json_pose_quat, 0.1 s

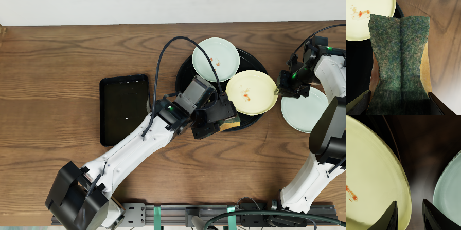R 402 -317 66, 5 16 -99, -26 -95 -17, 24. L 266 -64 164, 15 -58 -80, -96 -26 1, 48. Camera 37 44 866, 34 2 -94, 0 -100 -2
{"right": {"position": [0.402, -0.317, 0.066], "rotation": [0.084, -0.987, 0.134, -0.014], "gripper": 0.024}, "left": {"position": [0.266, -0.064, 0.164], "rotation": [0.195, 0.755, -0.575, 0.250], "gripper": 0.048}}

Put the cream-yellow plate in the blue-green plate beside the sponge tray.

{"right": {"position": [0.393, -0.313, 0.049], "rotation": [0.086, -0.986, 0.141, 0.003]}, "left": {"gripper": 0.005}}
